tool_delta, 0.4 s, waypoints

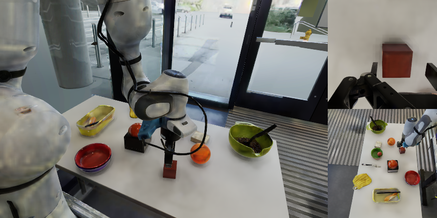R 40 520 514, 0 100 1, 12 -1 99, 74. Camera 599, 2 50 86, 100 -3 0

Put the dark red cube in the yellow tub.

R495496540502500501499
